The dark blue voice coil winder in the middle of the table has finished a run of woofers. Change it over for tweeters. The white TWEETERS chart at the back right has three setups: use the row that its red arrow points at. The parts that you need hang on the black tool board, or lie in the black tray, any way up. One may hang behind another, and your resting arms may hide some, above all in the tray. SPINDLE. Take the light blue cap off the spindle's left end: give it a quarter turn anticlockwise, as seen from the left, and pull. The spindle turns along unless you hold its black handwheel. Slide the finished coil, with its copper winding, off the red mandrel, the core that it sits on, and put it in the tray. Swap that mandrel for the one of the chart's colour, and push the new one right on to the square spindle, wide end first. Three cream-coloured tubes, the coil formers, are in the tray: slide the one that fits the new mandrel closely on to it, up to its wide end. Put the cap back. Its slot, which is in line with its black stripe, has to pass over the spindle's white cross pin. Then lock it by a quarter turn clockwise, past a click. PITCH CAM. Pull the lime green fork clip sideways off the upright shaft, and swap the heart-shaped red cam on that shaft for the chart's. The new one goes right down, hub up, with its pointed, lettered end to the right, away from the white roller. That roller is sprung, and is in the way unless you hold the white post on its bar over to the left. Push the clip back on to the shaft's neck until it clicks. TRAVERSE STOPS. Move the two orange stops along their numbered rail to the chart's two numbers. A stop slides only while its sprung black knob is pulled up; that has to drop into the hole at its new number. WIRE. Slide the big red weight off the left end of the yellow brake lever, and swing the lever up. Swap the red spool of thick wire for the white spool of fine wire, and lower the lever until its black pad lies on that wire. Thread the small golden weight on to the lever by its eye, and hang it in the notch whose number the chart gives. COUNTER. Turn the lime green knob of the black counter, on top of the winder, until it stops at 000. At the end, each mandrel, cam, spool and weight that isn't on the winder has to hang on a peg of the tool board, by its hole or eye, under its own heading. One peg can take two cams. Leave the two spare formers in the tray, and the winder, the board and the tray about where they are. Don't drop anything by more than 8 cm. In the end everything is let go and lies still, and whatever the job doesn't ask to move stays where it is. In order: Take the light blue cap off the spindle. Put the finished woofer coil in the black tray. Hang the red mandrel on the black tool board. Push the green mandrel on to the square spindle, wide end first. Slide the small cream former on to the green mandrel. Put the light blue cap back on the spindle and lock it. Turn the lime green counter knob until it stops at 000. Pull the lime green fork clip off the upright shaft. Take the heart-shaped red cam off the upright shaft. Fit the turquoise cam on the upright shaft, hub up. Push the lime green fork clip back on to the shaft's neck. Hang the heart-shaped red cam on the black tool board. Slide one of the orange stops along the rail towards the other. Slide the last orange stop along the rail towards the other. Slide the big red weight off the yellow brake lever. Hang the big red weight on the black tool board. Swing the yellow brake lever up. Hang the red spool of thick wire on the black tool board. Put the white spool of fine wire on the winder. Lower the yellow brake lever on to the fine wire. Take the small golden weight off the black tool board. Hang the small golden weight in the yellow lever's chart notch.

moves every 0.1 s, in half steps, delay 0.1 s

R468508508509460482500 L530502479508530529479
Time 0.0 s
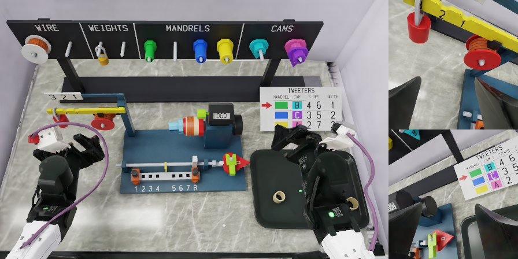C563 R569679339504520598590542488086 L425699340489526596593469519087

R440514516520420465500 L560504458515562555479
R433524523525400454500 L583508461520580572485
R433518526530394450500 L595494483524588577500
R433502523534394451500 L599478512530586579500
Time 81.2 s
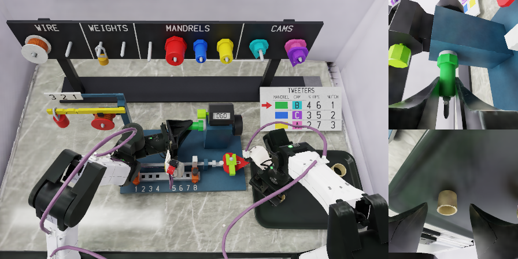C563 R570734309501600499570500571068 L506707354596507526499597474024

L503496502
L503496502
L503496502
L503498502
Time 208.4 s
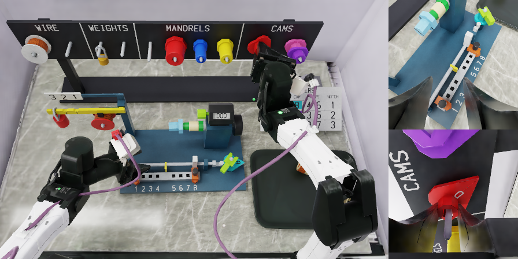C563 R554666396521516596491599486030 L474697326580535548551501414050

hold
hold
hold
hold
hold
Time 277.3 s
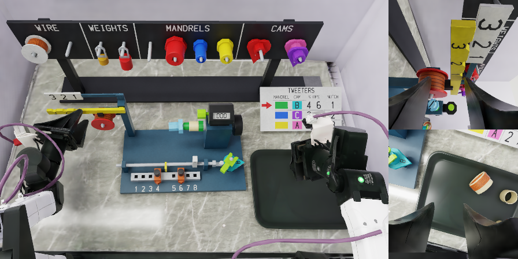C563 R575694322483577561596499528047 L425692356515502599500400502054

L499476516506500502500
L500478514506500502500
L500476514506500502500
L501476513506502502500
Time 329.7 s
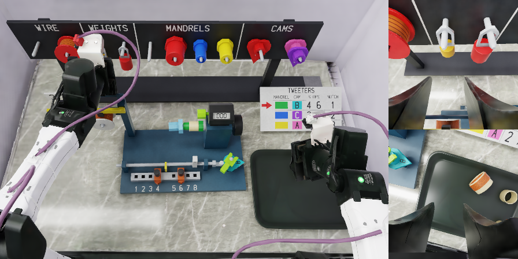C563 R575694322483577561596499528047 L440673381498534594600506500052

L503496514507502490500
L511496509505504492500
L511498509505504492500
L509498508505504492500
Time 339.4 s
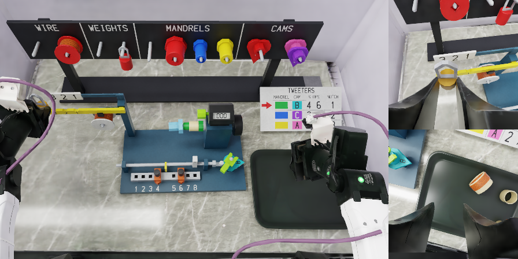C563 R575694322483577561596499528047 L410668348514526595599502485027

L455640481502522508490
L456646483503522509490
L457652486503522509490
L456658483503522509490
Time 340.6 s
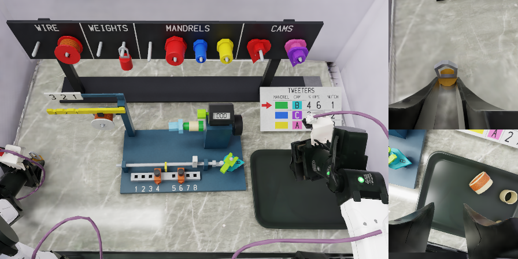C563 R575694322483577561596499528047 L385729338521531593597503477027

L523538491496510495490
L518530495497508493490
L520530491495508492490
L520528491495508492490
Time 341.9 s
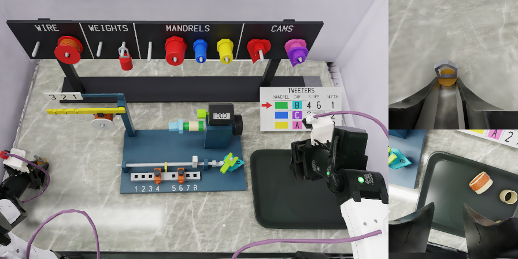C563 R575694322483577561596499528047 L387733338524530592596502474027

L506508494
L505508496
L503506495
L503506495
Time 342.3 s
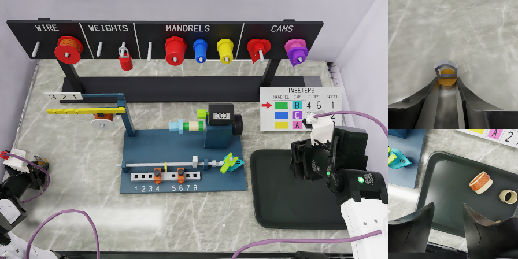C563 R575694322483577561596499528047 L387734338525531592596502473027

L502504497
hold
hold
hold
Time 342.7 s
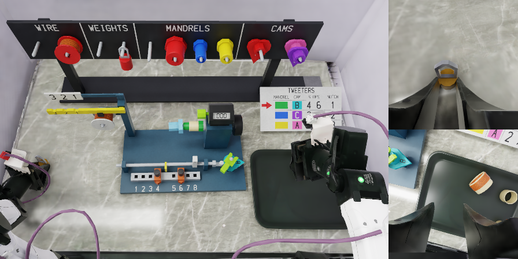C563 R575694322483577561596499528047 L388734337525531592596501473027

L500500500500500500540
L498500499500500500540
L498500499500500500538
hold
hold
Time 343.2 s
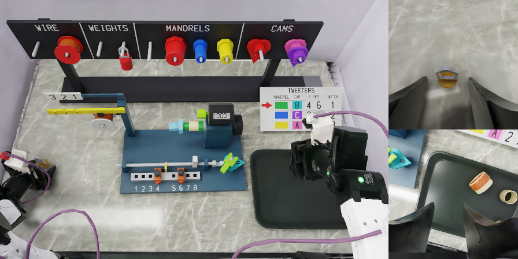C563 R575694322483577561596499528047 L388734337525531592596501473067

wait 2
L503502499
L504504498498502499500
L506496487495502497500
L508486477493502493500
L497464465488496492500
L483442460489488495500
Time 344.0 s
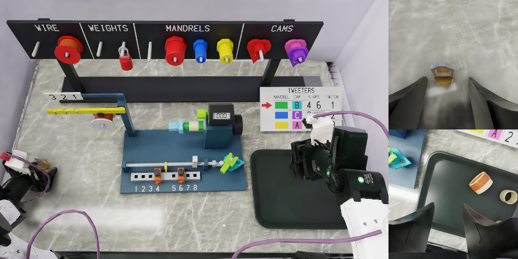C563 R575694322483577561596499528047 L389734335527533590596498473067

L474436474480470494500
L469444492471452493500
L472462503478434493500
L476472508489422498500
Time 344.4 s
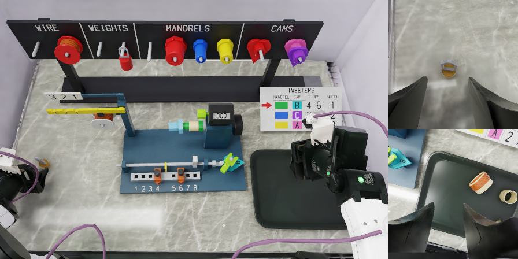C563 R575694322483577561596499528047 L386724332516538591599496484067

L478482500500414500500
L477484495509408504500
L468468498518406509500
L461454498526404515500
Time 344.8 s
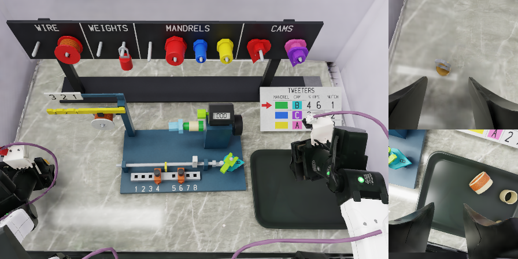C563 R575694322483577561596499528047 L390725332490545589599496514067

L460452496530402517500
L463458491529402518500
L466448494533402519500
L466444497536402518500
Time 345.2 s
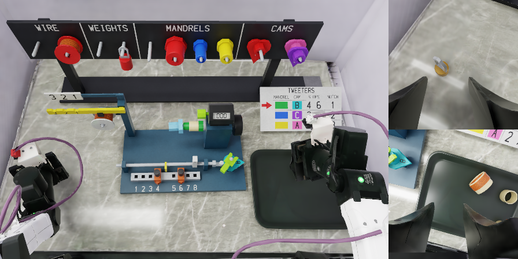C563 R575694322483577561596499528047 L392724332459538583590501544067

L470448490536402518500
L476446489537402519500
L482450484534406522500
L487460475528408523500
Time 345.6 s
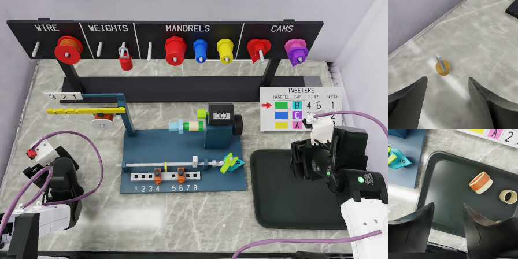C563 R575694322483577561596499528047 L395724333431529566571506570067

L489464469524412525500
L495468468519418529500
L499468480521434523500
L502466494522450517500
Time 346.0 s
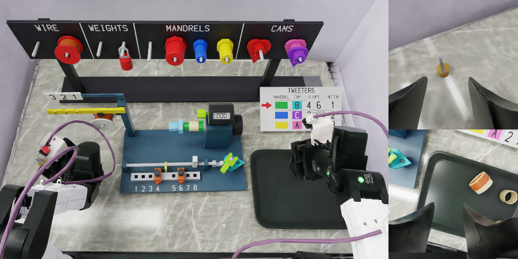C563 R575694322483577561596499528047 L397721335412519543544503590067

L483500494516466513500
L463534491506478509500
L460542477495482511500
L467524474495484511500
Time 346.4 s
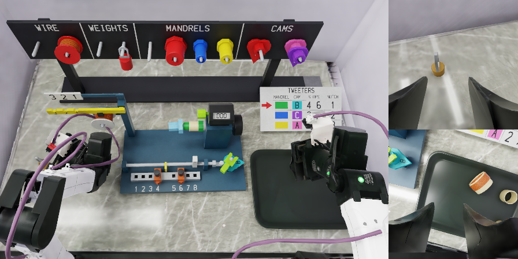C563 R575694322483577561596499528047 L396724336407516533533500594067

L483496486502488508500
L490484489505492508500
L492484490505492508500
L494484491505492508500
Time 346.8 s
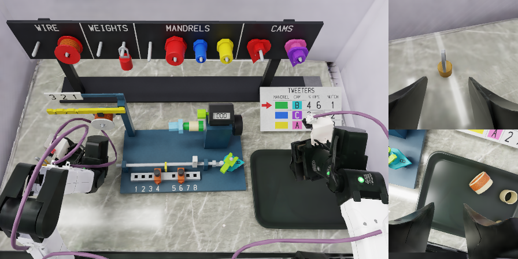C563 R575694322483577561596499528047 L394727335406516530531502595067

L492486490503492509500
L492486490502492508500
L492486490502492508500
L493488488502492508500
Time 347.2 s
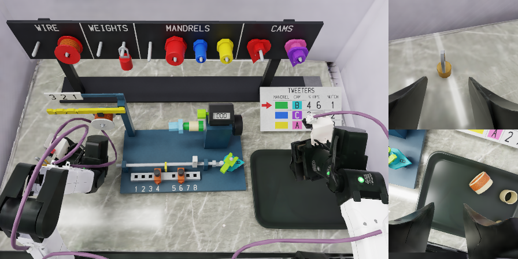C563 R575694322483577561596499528047 L394727335406516530530501595067

L495490490500494507500
L497494493
L498498496
hold
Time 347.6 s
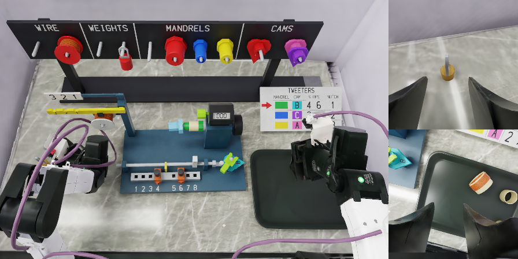C563 R575694322483577561596499528047 L393726334404512527527502596067

hold
hold
hold
L491508513507502497500
L482514524512504496500
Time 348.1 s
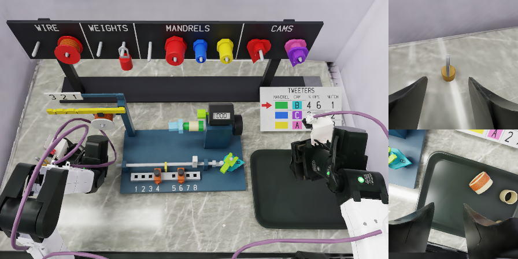C563 R575694322483577561596499528047 L393725333404512527527502596067

L473526523509504497500
L467534522507504497500
L474532521502506497500
L480528520502508497500
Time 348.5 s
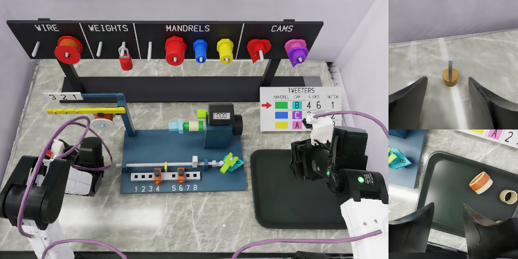C563 R575694322483577561596499528047 L388730333403511524524501597067

L486520517500508496500
L491518513500508496500
L496512514500508496500
L500510514500508496500
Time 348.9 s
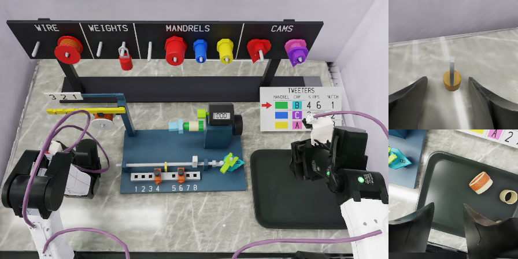C563 R575694322483577561596499528047 L386733333403511523524502597067

L501508513500508496500
L503508514500508496500
L501508513500508496500
L501508513500508496500
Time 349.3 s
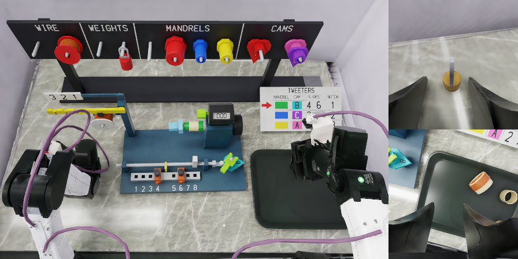C563 R575694322483577561596499528047 L385733334403511523524502597067

L502508511500508496500
L502506508499506497500
L502504504
hold
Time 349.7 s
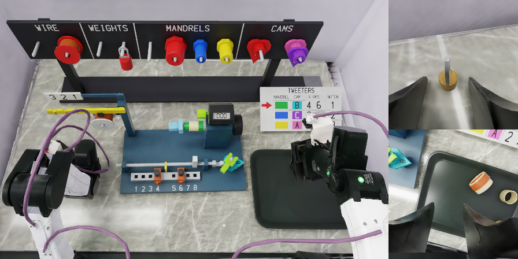C563 R575694322483577561596499528047 L386734335404512527527502596067

hold
hold
hold
L498498499500498500460
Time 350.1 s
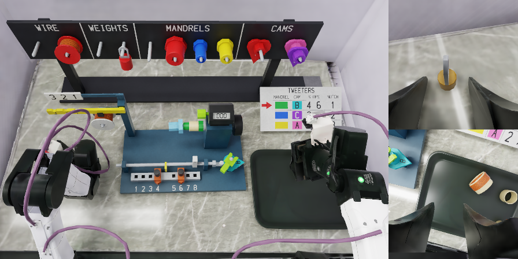C563 R575694322483577561596499528047 L386734335405513527528502596067

L498498499500498500460
L498498499500498500460
L498498499500498500472
L500498500500498500474
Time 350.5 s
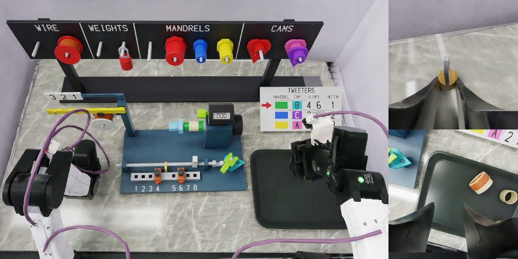C563 R575694322483577561596499528047 L386734335405513527528502596027

L498498499500498500474
L498498499500498500474
hold
hold
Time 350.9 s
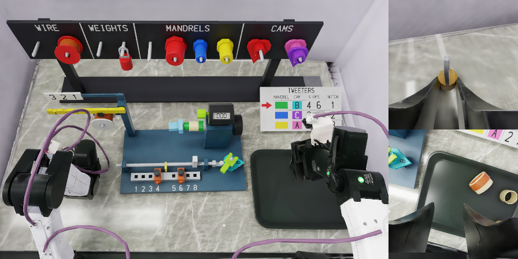C563 R575694322483577561596499528047 L386734335405513527527501596027

L499502497496500500490
L499504494493500500490
L500472496
L499440497
